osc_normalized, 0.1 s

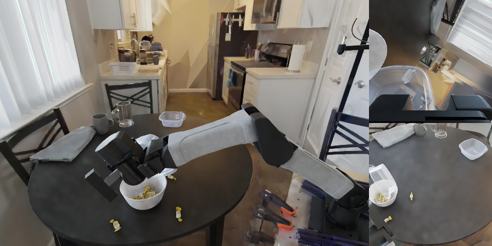R 577 207 246, 83 -49 -26, 44 31 84, 16. Camera 134 573 560, 52 -75 -41, -83 -56 0

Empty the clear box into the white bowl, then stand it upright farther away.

[-0.001, 0.002, -0.001, 0.000, 0.000, 0.000, 0.68]
